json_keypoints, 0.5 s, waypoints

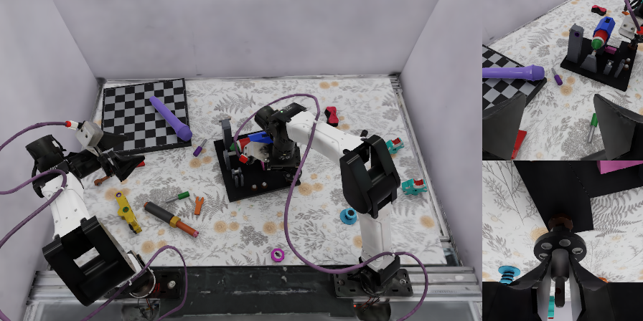R 317 -112 79, 0 0 -100, 100 -1 0, 18. L 300 322 236, 65 -75 -9, -75 -66 1, 80. Camera -181 24 963, 51 2 -86, 0 -100 -2
{"right": {"points": [316.6, -112.0, 198.7, 298.0, -112.4, 78.7, 335.7, -112.6, 78.7]}, "left": {"points": [221.1, 412.5, 247.0, 261.9, 289.5, 236.8, 337.4, 355.5, 235.6]}}

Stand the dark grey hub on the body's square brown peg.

{"right": {"points": [318.2, -112.7, 189.1, 306.2, -113.0, 69.1, 329.2, -113.4, 69.0]}, "left": {"points": [221.1, 412.4, 246.9, 262.0, 289.5, 237.0, 337.1, 355.0, 235.7]}}
